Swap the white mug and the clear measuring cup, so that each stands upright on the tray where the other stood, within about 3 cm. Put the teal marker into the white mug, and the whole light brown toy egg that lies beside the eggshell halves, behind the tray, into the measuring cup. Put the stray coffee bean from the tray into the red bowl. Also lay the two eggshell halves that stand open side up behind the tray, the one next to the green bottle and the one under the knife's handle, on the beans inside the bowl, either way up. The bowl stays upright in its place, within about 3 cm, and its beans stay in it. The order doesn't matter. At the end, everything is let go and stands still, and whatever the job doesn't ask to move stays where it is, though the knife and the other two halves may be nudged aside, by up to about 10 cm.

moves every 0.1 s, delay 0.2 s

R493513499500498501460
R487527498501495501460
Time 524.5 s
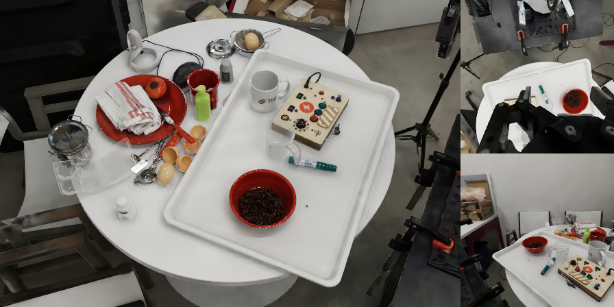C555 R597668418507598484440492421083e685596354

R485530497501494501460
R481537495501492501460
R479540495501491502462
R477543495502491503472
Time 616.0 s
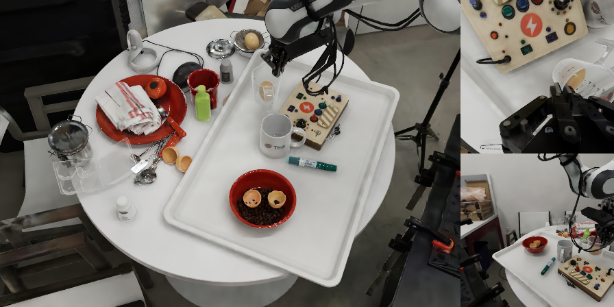C555 R531767498492600494417490444003e598636425

R501507504500501500497
R501503504
R501501504
R501500504500501500497
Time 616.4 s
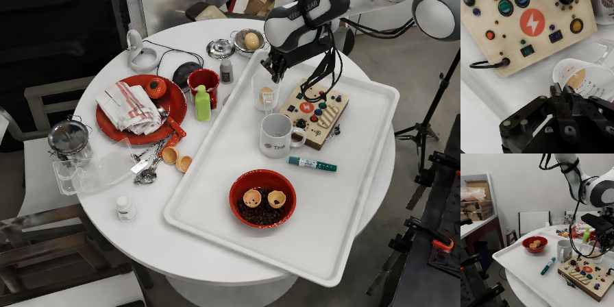C555 R531772498492600494417490445003e597640426

R501501503
R501501503
R502502502
R502502502
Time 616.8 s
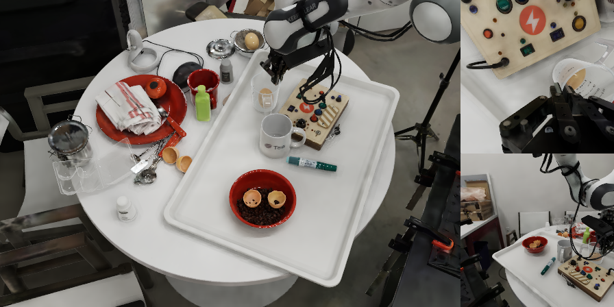C555 R531774498492600494417490446003e597642426

R503502501
R503502501
R503502501
R503502501
R503502501
R503502501
R504502500
R504502500500501500523
R504502500500501500523
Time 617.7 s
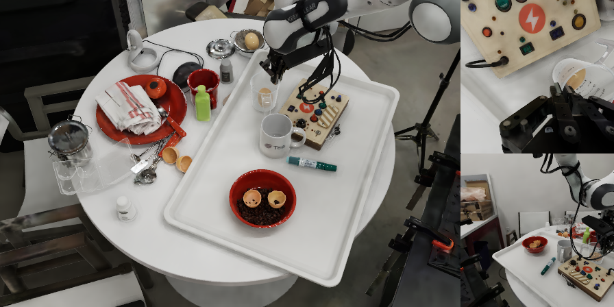C555 R531774499492599494417490446003e597642426

R504502500500500499520
R503498500500500499510
R501493501
R500492502
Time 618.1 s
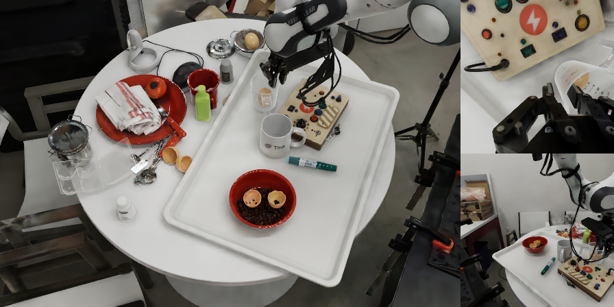C555 R532777498492600494416490446026e597643427

R501493501
R502494499
R503495498
R503496497
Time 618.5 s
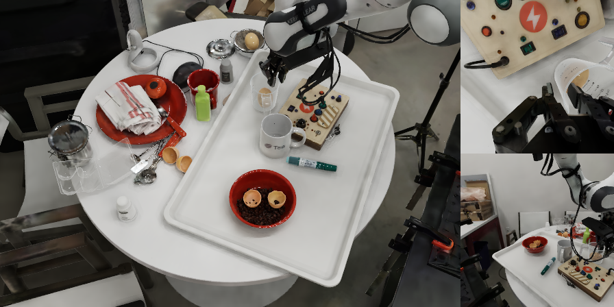C555 R531776499492600495416490446026e597643427

R503498497
R504499496
R505483496
R505467497500498499500
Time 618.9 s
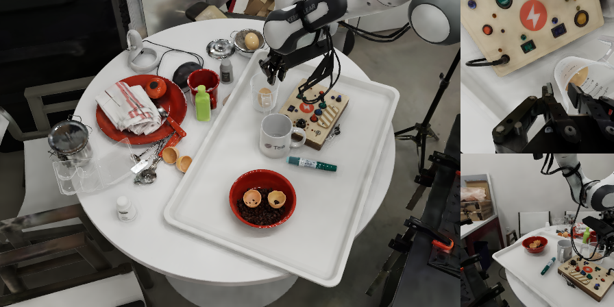C555 R531775500491600495416490446026e597642426

R510463485501494500500
R516465472502490500500
R522472461503486500500
R524483454504484501514
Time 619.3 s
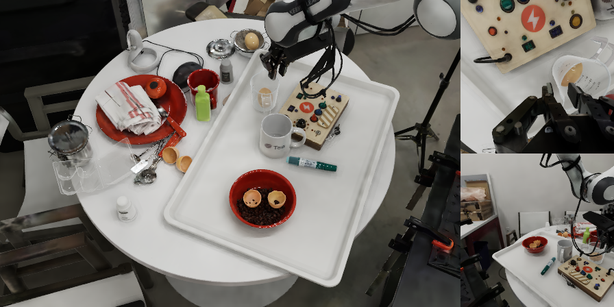C555 R532767498492599494417490445026e599636424

R525491451505483502514
R525496449505482502510
R519497462504485502500
R518497463505485502500
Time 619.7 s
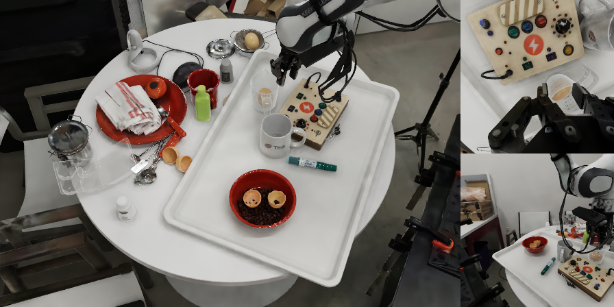C555 R537763487492600495424491436039e601625420

R517497464505485503500
R519499460505483503500
R514498468505486503500
R514498467505486503500
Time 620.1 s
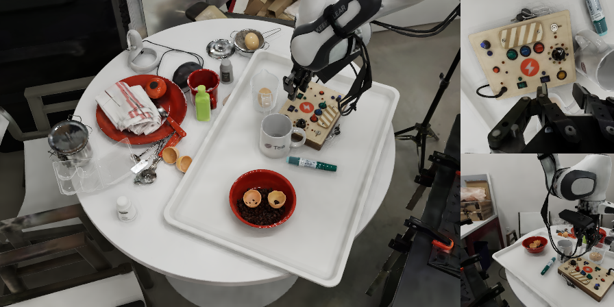C555 R544764474492600496433492426040e604618415

R514497466505485503500
R516498461506483503500
R512497470505486503500
R512498469505486503500
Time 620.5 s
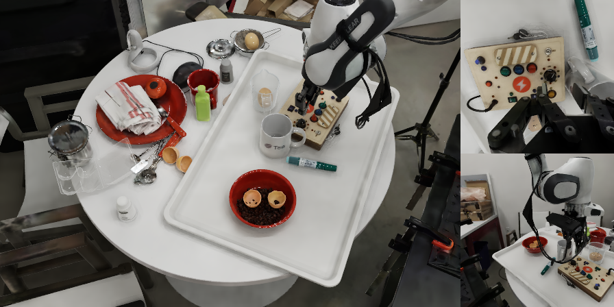C555 R549765463492600498441493419040e607613412

R512499468505485504500
R514501463506483504500
R510500472505486504500
R510504472505486504500
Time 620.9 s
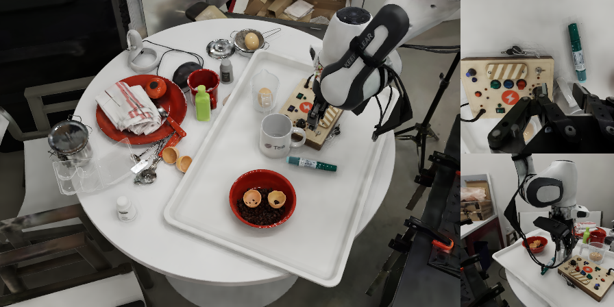C555 R555767452491600499451495413040e608611410

R508506476505486504500
R507508477504486504500
R506509479504487504500
R502507486504489503500
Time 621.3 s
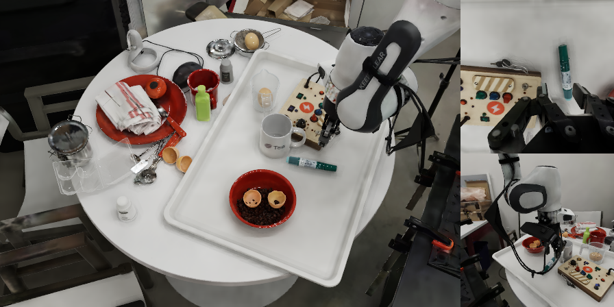C555 R559769443491600500459497409040e609609409

R498509493504490503500
R494511498503491504500
R492513499503491504500
R491513500503492504500
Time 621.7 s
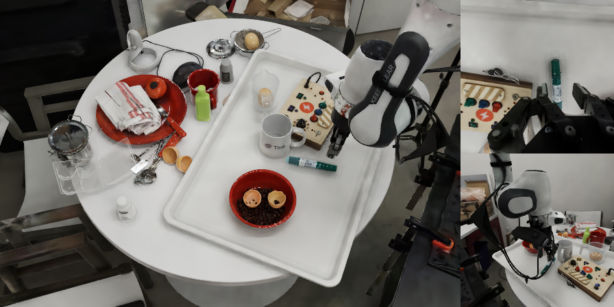C555 R563772437490600501466498406040e608610409

R491513501503493503500
R491512502503493503500
R490512502503493504500
R489511502503493504500
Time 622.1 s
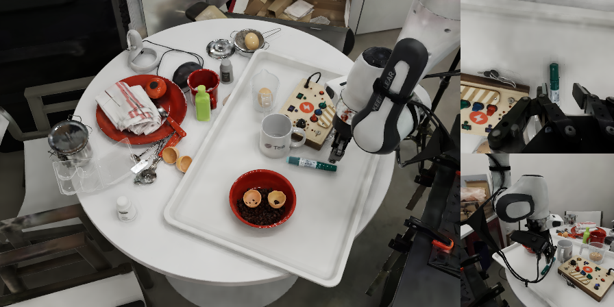C555 R564775436490599501470498405040e607612411

R489509503502494504500
R489506503502495503500
R488504505502496503500
R487502506502496504500
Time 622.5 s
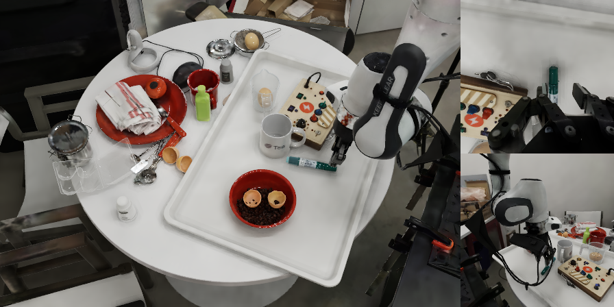C555 R564777435490599502472499404040e606614412

R487502506502496504500
R487502506502496504500
R489503505502497503500
R492503504
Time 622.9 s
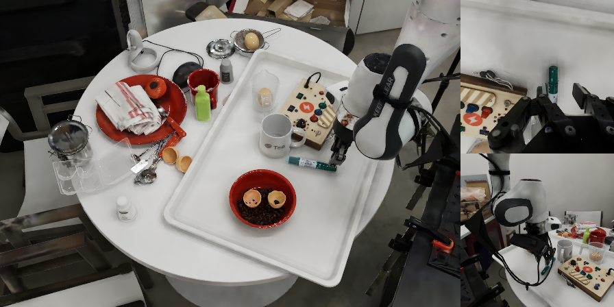C555 R563777435488599502474499403040e605614412

R495503502
R498502501
hold
hold
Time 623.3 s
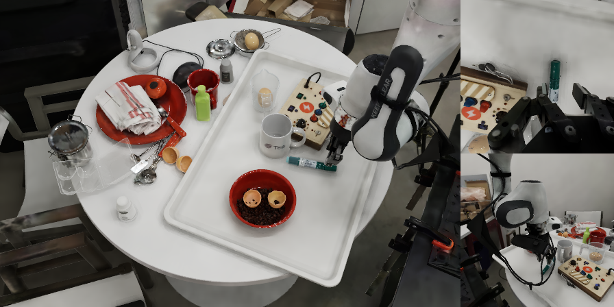C555 R561778436486599503476500403040e605615413

hold
hold
hold
R500498499
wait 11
R502500499
R502500498
R500510499
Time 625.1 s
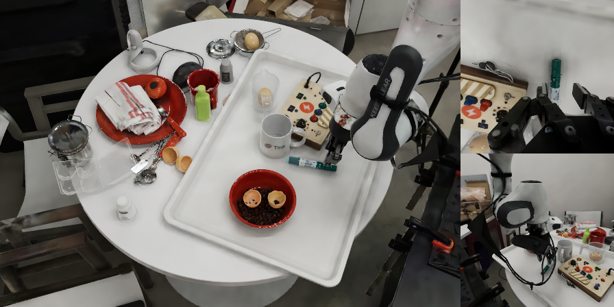C555 R561778437486599504476500403040e605616413

R497521501
R495530502
R494538504500499500500
R493538505
R493536506
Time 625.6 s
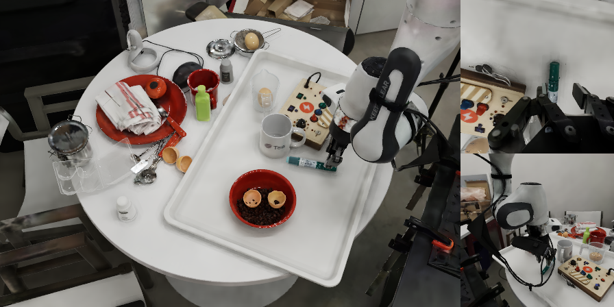C555 R561781435487599503476499403040e603618415

R494528507
R495520507
R496514508
R496510507
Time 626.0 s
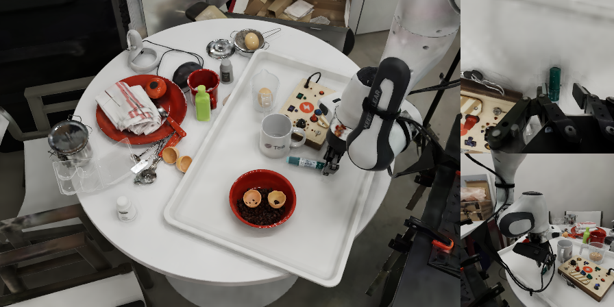C555 R560787435487599502476499403040e600624417

R497509507
R498509507
R499509506501500500460
R499508504500500500460
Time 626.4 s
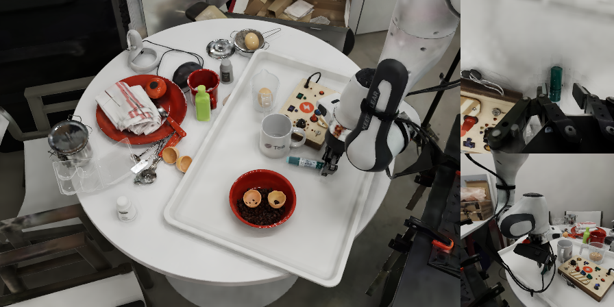C555 R560788436487599503476499403040e600625418

R499505502500500500464
R499502501500500500474
R500500500500500500479
R500500500500500500479
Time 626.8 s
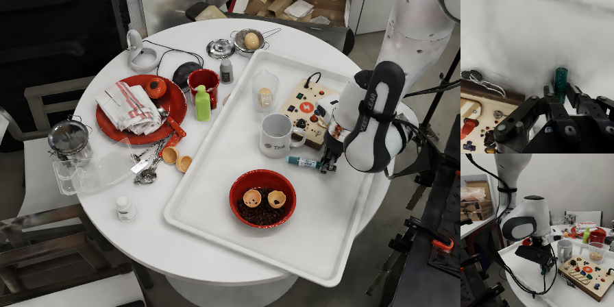C555 R559790437487599503476500403021e599626418

R501500500500500500479
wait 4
R501484500
R501468500500499499490
R501455500501495492490
R503445499502491485490
R502438496502488480490
R498434492502487478490
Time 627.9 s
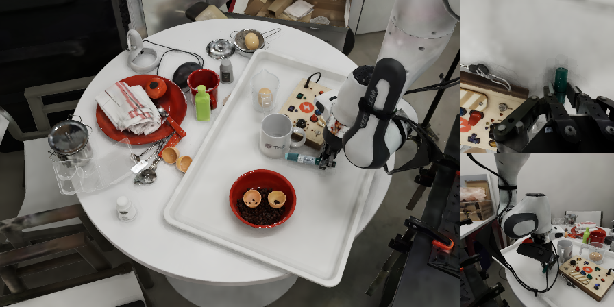C555 R560785440491600504480503402021e599622412

R496436492502488478490
R498441496502489477490
R499446502502490477490
R498449507503490477490
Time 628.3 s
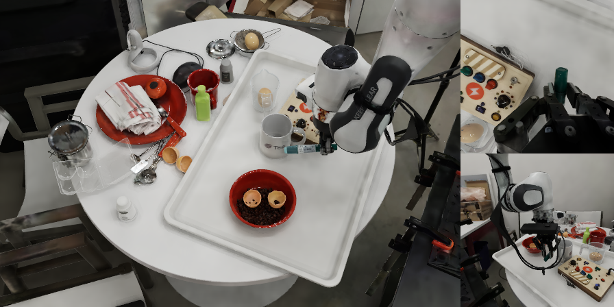C555 R557768439512599509499509400021e598611394

R494452512503490477490
R490454514503490476490
R486458517504490476490
R482462520504489476490
